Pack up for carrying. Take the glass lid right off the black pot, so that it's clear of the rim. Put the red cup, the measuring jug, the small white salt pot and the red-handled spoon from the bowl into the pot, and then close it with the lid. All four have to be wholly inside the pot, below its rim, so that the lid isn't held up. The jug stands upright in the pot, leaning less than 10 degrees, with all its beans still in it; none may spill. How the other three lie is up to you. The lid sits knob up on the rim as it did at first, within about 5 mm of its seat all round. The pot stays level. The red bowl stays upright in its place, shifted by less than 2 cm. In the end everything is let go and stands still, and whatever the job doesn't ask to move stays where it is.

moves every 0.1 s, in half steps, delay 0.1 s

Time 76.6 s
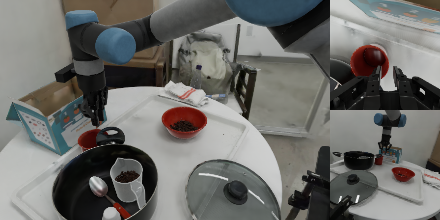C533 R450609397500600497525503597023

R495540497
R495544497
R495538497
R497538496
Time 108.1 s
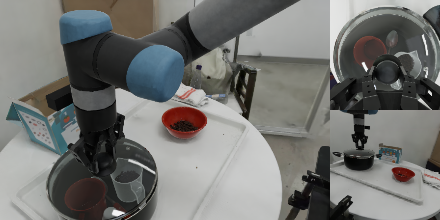C533 R467597344494600503552500585042

R509514494
R509514494
R508514497
R506512497499500496490
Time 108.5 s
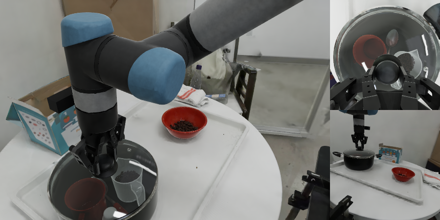C533 R468598344494600503552500585042

R504510499
R504510499
R502510500
R502510498497500496518
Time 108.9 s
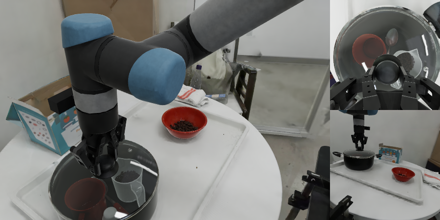C533 R468599344495600503552500585042

R500508498497500496518
R500504498498500498518
R500502498500500498518
R500500498500500500518
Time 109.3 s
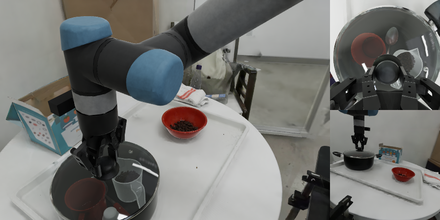C533 R468600344496600502552500585055

R500500498500500500505
R500494498
R500490500
R502478500
R502466500
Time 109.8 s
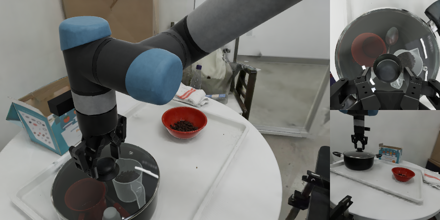C533 R468599343497600502552500585060

R502456500
R500456500
R500452500500500502525
R500450500500500502525
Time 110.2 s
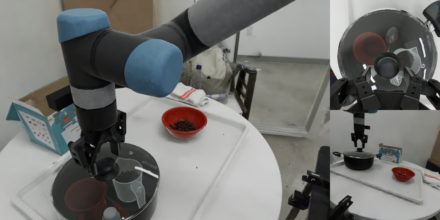C533 R468596343497600502552500585060

R500446500500500502525
R500444500500500502525
R500448500500500502516
R500446502
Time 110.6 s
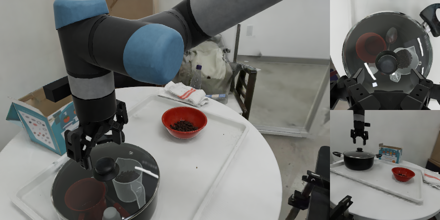C533 R468590343497600502552500585085

R500446502
R498444502
R498442502
R500446502
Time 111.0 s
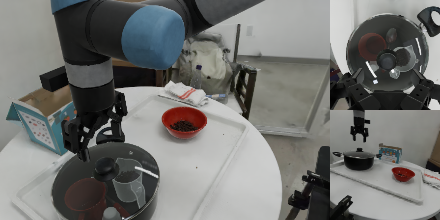C533 R468585343497600502552500585085

R500458502
R500468502
R500478502
R500484502
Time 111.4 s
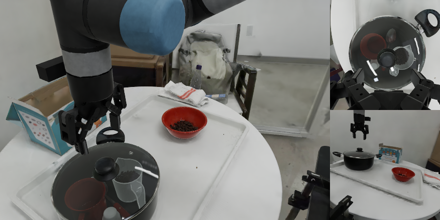C533 R468581343497600502552500585085

R500488502
R500490502
R500492502
R500494502
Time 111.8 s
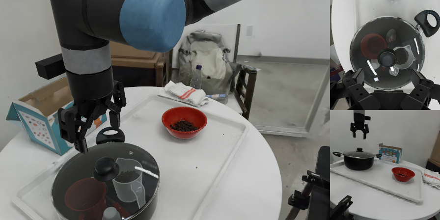C533 R468580343497600502552500585085

R500496502
hold
hold
hold
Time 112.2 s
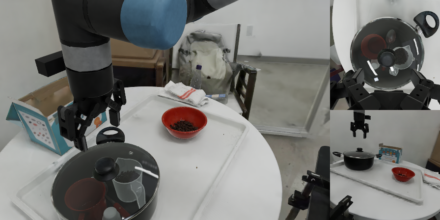C533 R468579343496600502552500585085

hold
hold
hold
hold
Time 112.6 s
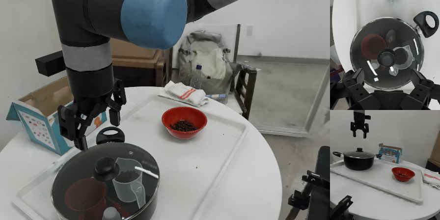C533 R468579343496600502552500585085

hold
hold
hold
hold
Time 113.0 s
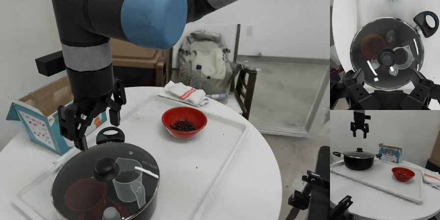C533 R468579343496600502552500585085

hold
hold
hold
hold
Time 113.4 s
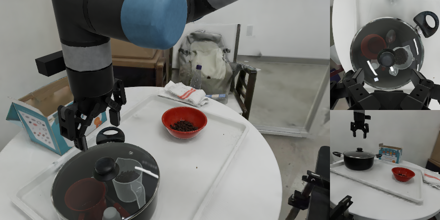C533 R468579343496600502552500585085

done
